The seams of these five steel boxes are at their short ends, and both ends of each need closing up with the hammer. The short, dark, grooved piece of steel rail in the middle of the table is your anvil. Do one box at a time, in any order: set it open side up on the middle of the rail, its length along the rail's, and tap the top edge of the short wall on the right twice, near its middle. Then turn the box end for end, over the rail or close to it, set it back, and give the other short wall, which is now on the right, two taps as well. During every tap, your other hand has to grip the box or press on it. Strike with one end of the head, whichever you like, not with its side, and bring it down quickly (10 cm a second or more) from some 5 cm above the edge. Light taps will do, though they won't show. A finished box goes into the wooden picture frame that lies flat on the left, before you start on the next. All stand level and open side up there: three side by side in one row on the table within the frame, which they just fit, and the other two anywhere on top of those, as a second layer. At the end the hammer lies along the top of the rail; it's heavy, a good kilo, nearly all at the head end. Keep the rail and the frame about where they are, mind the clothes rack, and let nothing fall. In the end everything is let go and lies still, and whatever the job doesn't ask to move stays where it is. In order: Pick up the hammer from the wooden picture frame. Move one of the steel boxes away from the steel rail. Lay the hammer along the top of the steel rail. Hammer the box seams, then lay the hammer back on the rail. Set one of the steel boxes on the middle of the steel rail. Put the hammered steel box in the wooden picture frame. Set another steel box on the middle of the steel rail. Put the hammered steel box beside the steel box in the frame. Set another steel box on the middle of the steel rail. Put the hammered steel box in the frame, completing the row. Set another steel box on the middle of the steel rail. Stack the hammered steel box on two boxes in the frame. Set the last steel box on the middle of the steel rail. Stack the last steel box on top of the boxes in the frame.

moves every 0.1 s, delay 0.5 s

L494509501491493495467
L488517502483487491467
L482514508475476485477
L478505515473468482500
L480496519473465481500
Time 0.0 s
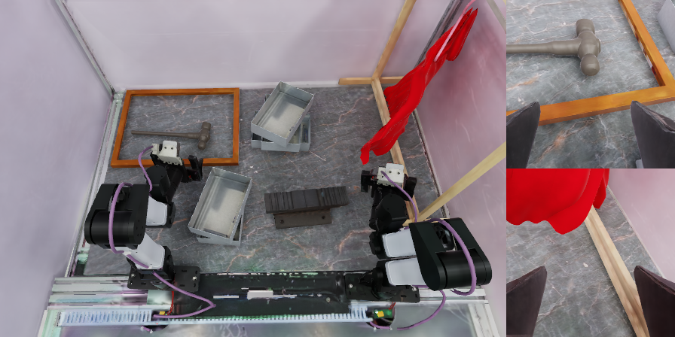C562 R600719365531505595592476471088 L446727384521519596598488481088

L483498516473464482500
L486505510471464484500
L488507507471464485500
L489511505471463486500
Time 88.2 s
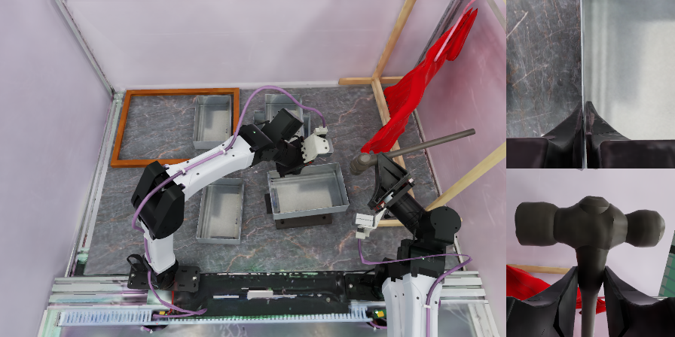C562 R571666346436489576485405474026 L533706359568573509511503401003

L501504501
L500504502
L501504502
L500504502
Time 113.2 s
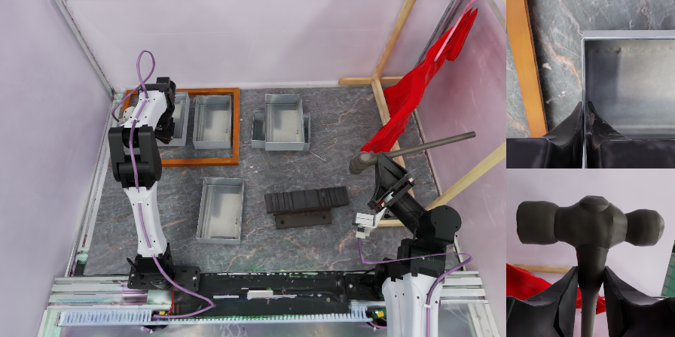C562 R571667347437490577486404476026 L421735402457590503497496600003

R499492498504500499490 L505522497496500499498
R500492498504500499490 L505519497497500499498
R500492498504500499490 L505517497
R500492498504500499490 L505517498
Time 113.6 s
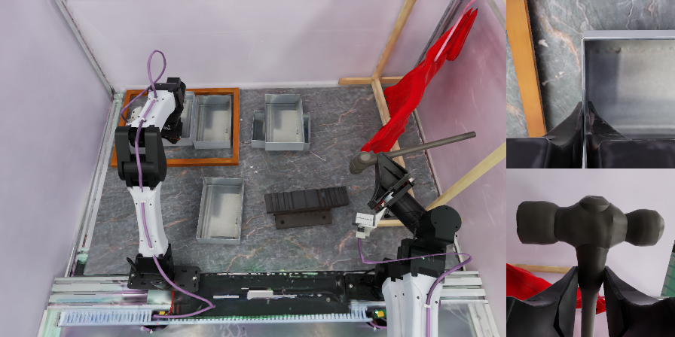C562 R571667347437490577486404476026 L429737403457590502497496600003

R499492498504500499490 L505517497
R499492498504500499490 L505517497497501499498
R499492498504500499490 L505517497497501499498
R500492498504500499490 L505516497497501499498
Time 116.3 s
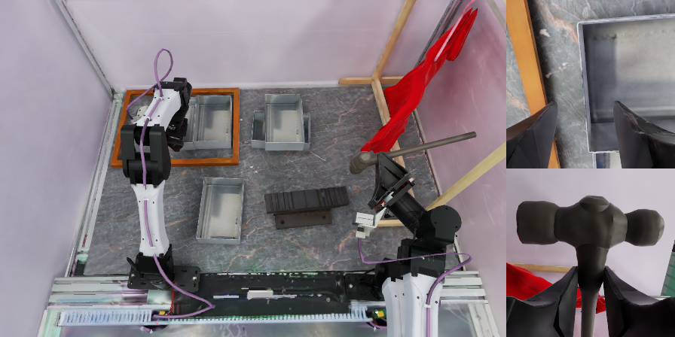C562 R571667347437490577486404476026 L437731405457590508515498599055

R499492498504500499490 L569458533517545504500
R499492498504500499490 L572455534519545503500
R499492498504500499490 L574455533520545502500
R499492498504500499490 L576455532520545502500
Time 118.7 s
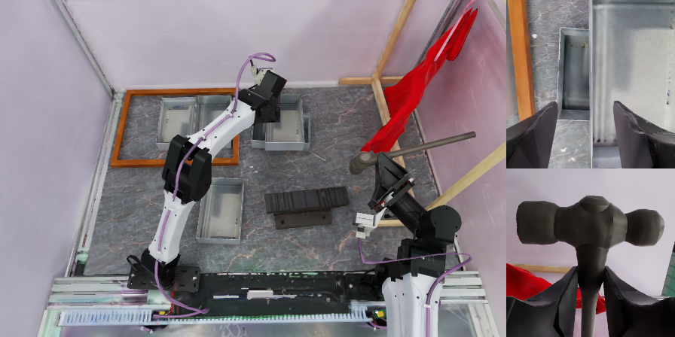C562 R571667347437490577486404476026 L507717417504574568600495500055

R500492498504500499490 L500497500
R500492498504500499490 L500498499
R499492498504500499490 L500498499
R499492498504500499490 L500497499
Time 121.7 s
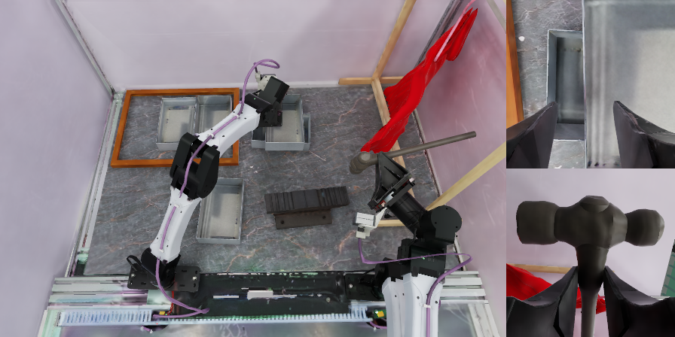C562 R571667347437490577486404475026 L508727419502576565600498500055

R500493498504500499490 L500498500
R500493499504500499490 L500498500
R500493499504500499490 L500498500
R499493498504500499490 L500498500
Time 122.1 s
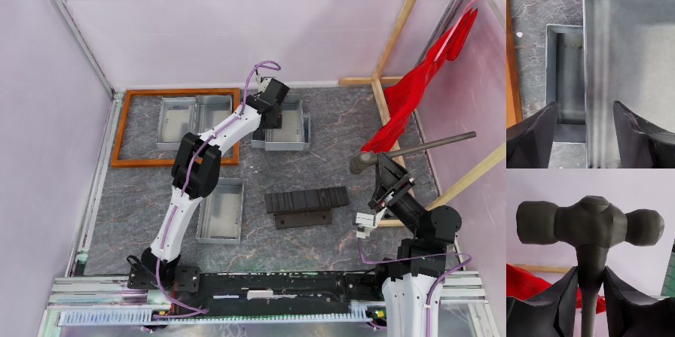C562 R571667347437490577486404475026 L508730418501578563600500500055

R499493498504500499490 L500498500
R500493498504500499490 L500498500
R500493499504500499490 L500498500
R500493499504500499490
R499493498504500499490
R499493498504500499490
R499493498504500499490
R500493499504500499490
R500493499504500499490
R500493498504500499490
R499493498504500499490 L502498500501501500460
R499493498504500499490 L503498501501501499460
R500493498504500499490 L503497501501501499460
R500493499504500499490 L503497501501501499483
R500493498504500499490 L502497501501500500490
R499493498504500499490 L501497501
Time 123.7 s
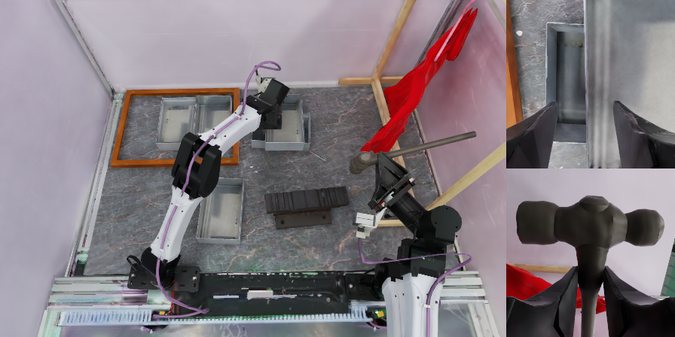C562 R571667347437490577486404475026 L508730418500578563600500500030

R499492498504500499490 L506483505504502497500
R499493498504500499490 L511469509508503494500
R500493499504500499490 L516450502508511492498
R500493498504500499490 L521432495508519490498
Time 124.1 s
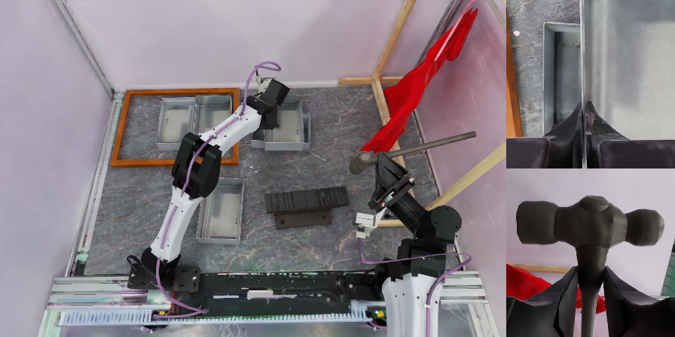C562 R571667347437490577486404475026 L508730418501578563600499499003

R500493499504500499490 L526423479506530490498
R499493498504500499490 L528417466505537491498
R499493498504500499490 L528424454503542491498
R500493498504500499490 L530436447502544493498
R500493499504500499490 L530451442501546494498
R500493499504500499490 L529461441502546495498
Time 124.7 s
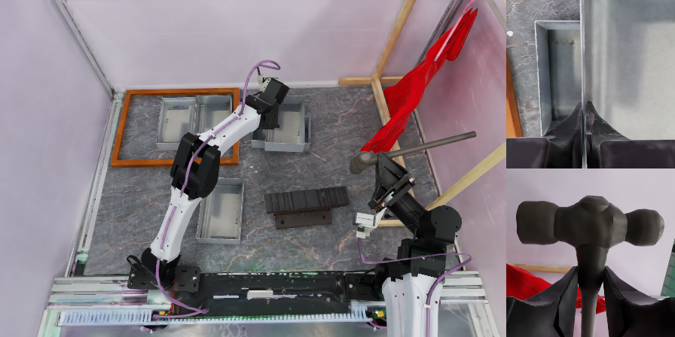C562 R571667347437490577486404475026 L511726416511579561599496488003

R499493498504500499490 L529466440504546496498
R499492497505500499490 L529465441507546495498
R500492498504500499490 L530465441511546495498
R500493499504500499490 L532466441513547495498
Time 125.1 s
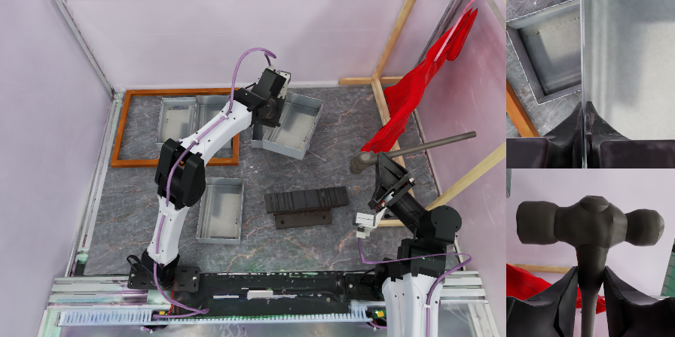C562 R571667347437490577486404475026 L517708402536578552588491453003

R500493499504500499490 L535469442515546493498
R499492498504500499490 L538471443516545492498
R499492497505500499490 L532480453514536491498
R499492498504500499490 L527484465512529490498
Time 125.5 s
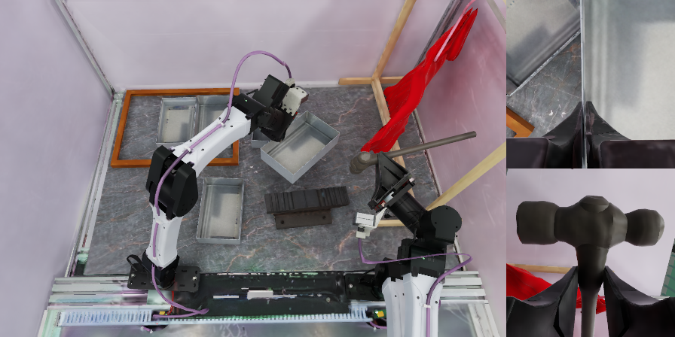C562 R571667347437490577486404476026 L523705384552579533563492422003

R500493499504500499490 L518492480508518490498
R500492498504500499490 L512498490505511491498
R500492498505500499490 L507498496503506493498
R499491497505500499490 L505495497501505493498
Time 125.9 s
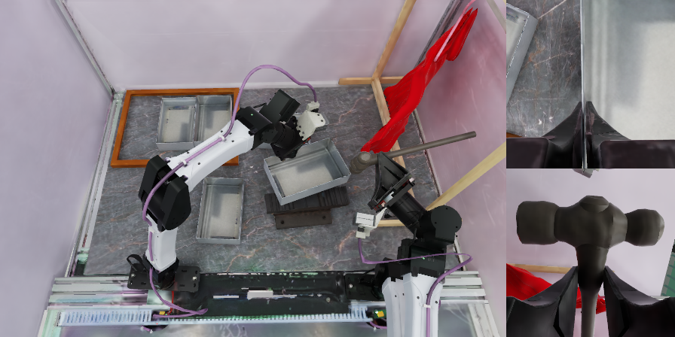C562 R571667347437490577486404476026 L531703366561577517527500404003

R499492498504500499490 L508486499502504492498
R499491498504500499490 L509482500502504491498
R500491498505500499490 L510479500503504491498
R500491498505500499490 L510478500503504491498
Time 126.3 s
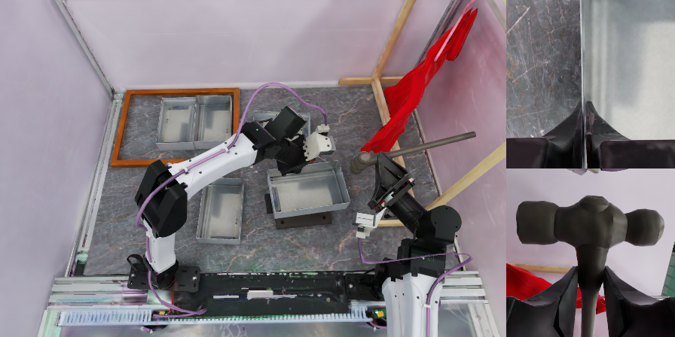C562 R571667347437490577486404476026 L532710359562578510514501401003

R500491498505500499490 L510478500503504491498
R499491498505500499490 L509479500502504491498
R499491497505500499490 L509480500502503492498
R499491498505500499490 L507485500501503494498
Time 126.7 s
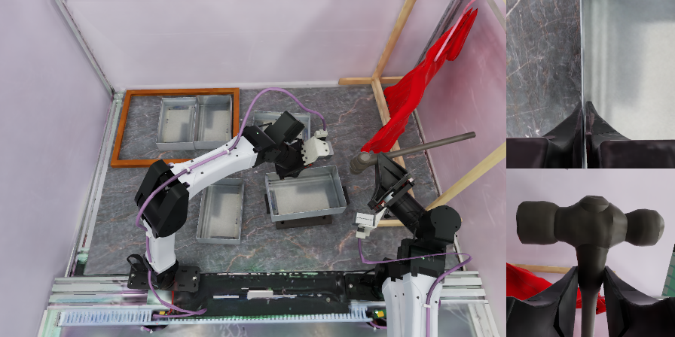C562 R571667347437490577486404476026 L531712359561578510514501401003

R500491498505500499490 L504492501501501496498
R500491498505500499490 L502498502
R500491498505500499490 L501500503
R499490497505500499490 L499500503
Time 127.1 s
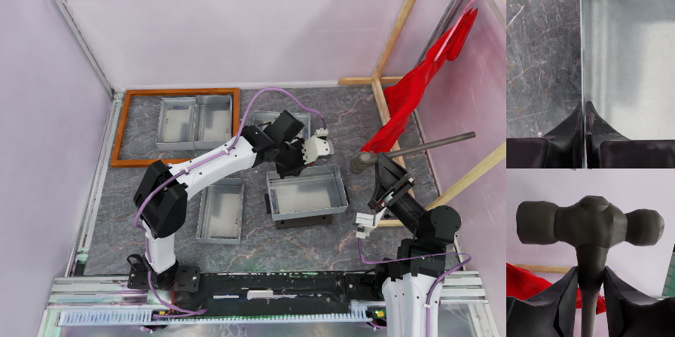C562 R571667347437490577486404476026 L533708359565575509512502401003

R499490497505500498490 L498501502
R499490497505500498490 L498501502
R500490498505500498490 L499501502
R499490498505500498490 L499501501
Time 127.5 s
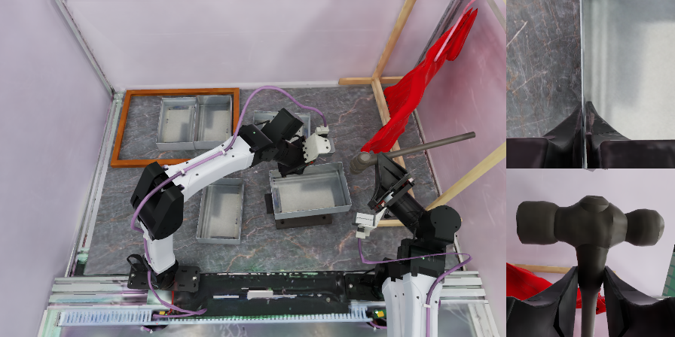C562 R571668347437490577486404476026 L534706358568573509510503401003

R499490497505500498490
R499489497505500498490
R498494499506499498490 L499512501497500504498
R496499501506498498490 L499523501494500508498
R494506502507497498490 L499531501493500509498
R492511502508496498490 L499538501492500510498
R493510501508497498490 L497539499493500508498
R495506501508498498490 L496533499495500507498
R498496499508499498490 L496526498496500505498
R499489498509500498490 L497524498497500505498
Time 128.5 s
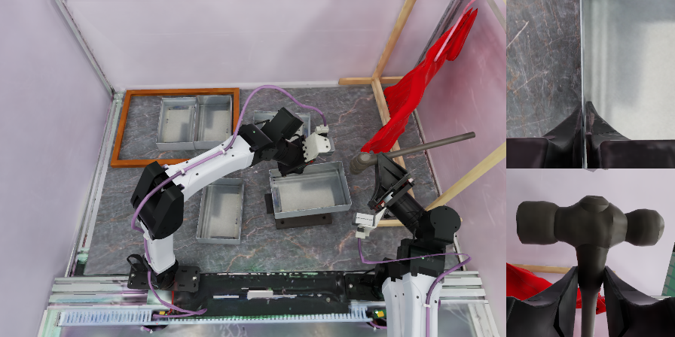C562 R571668347436489576486404475026 L535707359567573508510502401003

R500508501500500500490 L497524498497500504498
R500532505490500502490 L497522498497500504498
R501555506479500503490 L498521498497500504498
R501572507471500505490 L498519498497500504498
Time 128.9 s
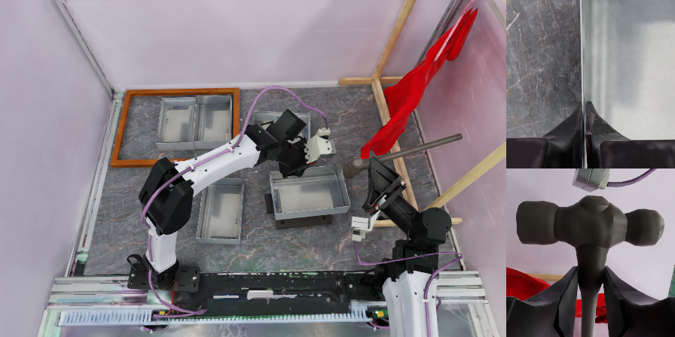C562 R569675348433490574487404475026 L534712360565576506511499401003

R500581502467500506490 L498519498497500504498
R499584498466500506490 L498518498497500504498
R499522498492500501490 L498516498497500504498
R497468499514498496490 L498510498498500503498
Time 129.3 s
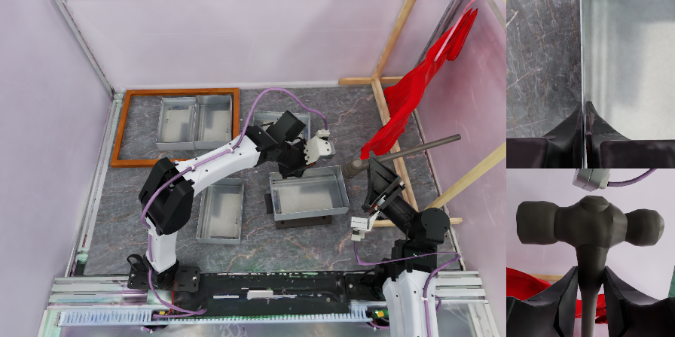C562 R569679349433492574488403479026 L534713359564576506511499401003

R496437494527498494490 L498509499498500503498
R495408489539498492490 L498509499498499503498
R494409487539498492490 L498509498498500503498
R494422487532497493490 L498509498498500503498
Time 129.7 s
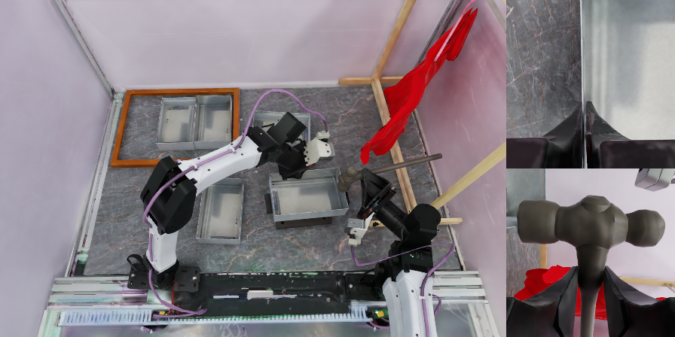C562 R570694350435505576492400500026 L534715359563577505511498401003

R495464492515498496490 L498509498498500502498
R496506499497498500490 L498509498498500503498
R497540502483497503490 L498509498498500503498
R498562503473498505490 L498509499498500503498
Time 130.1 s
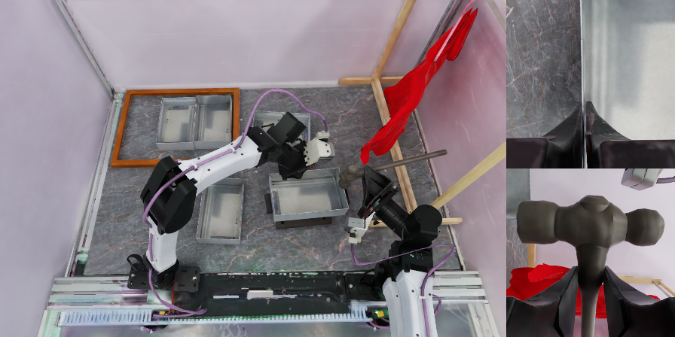C562 R570686351435497576489401487026 L534715359564577505510498401003

R498578500468498506490 L498508499
R496587496464497506490 L498508498
R496524496491498501490 L498508498
R496463497516497496490 L498508498499499503498
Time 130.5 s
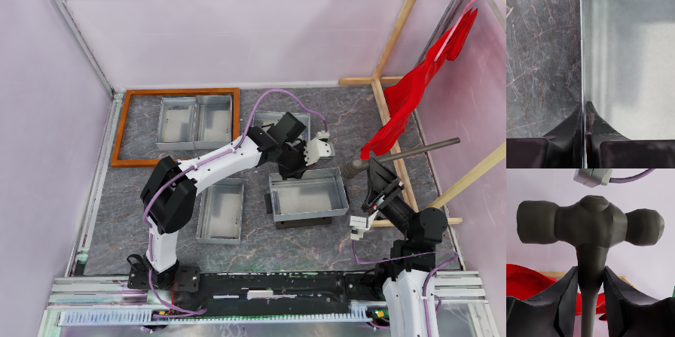C562 R570680350435492575488403480026 L534715359564577505511498401003

R498440493521498495490 L496494502500495503498
R501421491525500494490 L495480505501490504498
R501409487527501494490 L487464508502473502498
R501408483527501493490 L480449510504458499498
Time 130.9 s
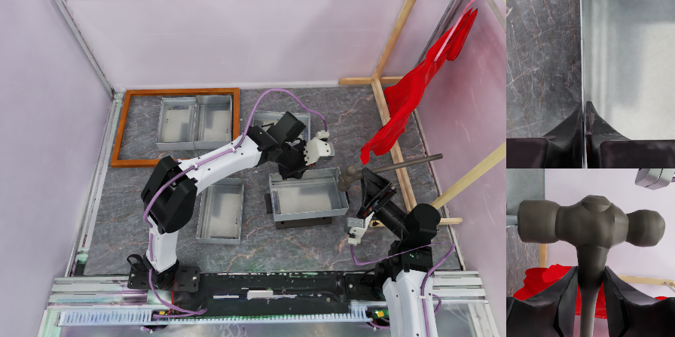C562 R570694350435505576492400500026 L534715359564577504510497401003

R498426482523500494490 L465453498503447500498
R498446485517500495490 L452458486503443501498
R497466489511498497490 L450463476503442499498
R497477493508498498490 L453469475504441498498
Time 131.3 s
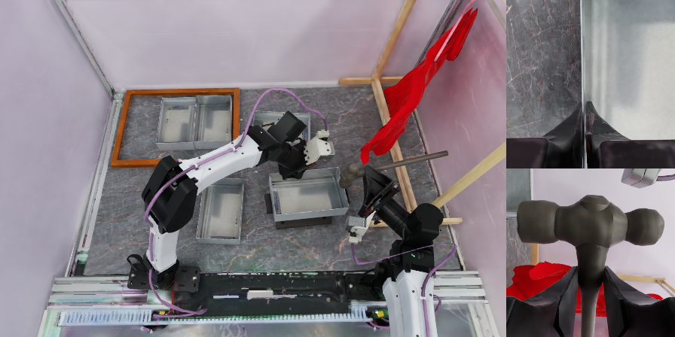C562 R572685350437500578490401492026 L534715360561579507516496401003

R497479493507498498490 L460473479506440496498
R497478493507499498490 L464476480508440495498
R497479493507499498490 L471478481510442493498
R497479494507499498490 L475479482511444492498
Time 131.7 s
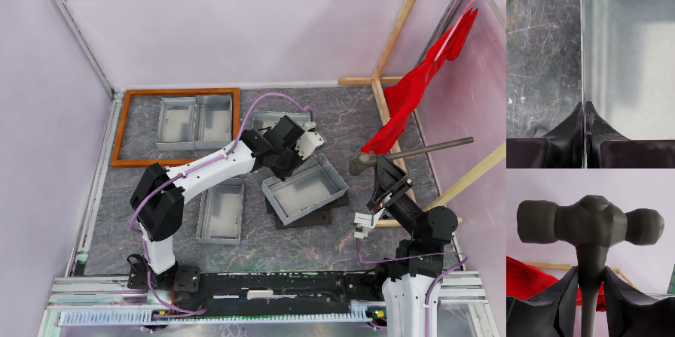C562 R572670347438490578486404477026 L523711358545583533560499420003

R497480495507499498490 L478482484512450491498
R498483495506499498490 L481485488512455491498
R498488496505499499490 L487489493511464492498
R499492497504499499490 L493494496510472494498
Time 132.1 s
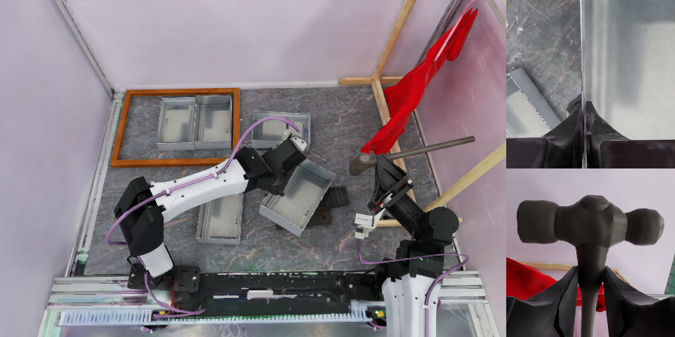C562 R572670347438490578486404477026 L515711348521584550591502458003

R500495499503500500490 L497498501509482498498
R501495500503501500490 L499498505508489501498
R501494499504501499490 L498497507507493502498
R501494499504501499490 L498499507506496503498
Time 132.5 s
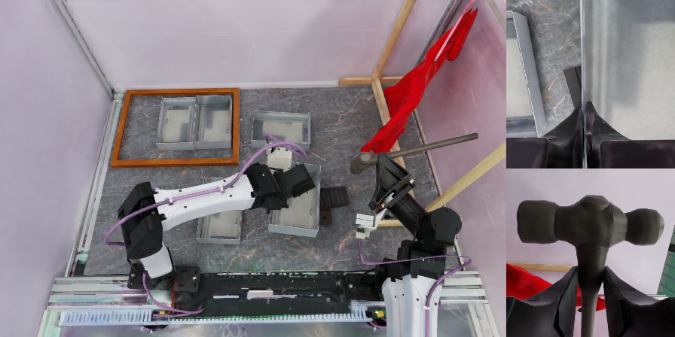C562 R571666346437489576485405473026 L512712340503582557600499496003

R501494499504501499490 L498498505505497502498
R501494500504501499490 L498498505505498502498
R501495500504501499490 L498498505505498502498
R501494499504501499490 L497498505505498502498
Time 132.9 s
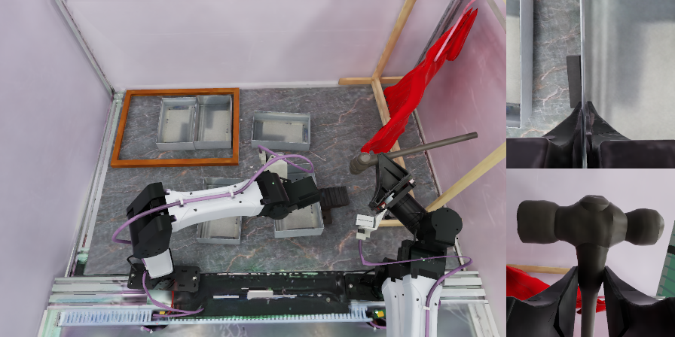C562 R571666346436489576485405474026 L512715338496581558600499508003

R501494499504501499490 L497498506505498502498
R501494499504501499490 L497498506504498502498
R501495500504501499490 L497497505504498502498
R501494499504501499490 L497497505504498502498
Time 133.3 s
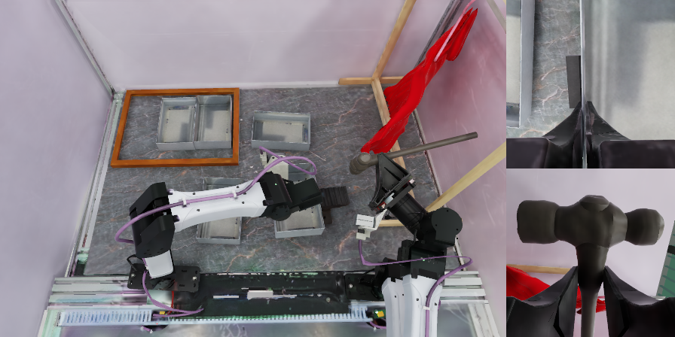C562 R571666346436489576485405474026 L512715338496581559600499509003

R501494499504501499490 L497498505504498502540
R500494499504501499490 L497498505504498502540
R500495499504500499490 L497496505504499502540
R500495499504500499490 L494492504505499502520
R499495499503500499490 L494490504505500502516
R499494498504499499490 L495491504504500501508
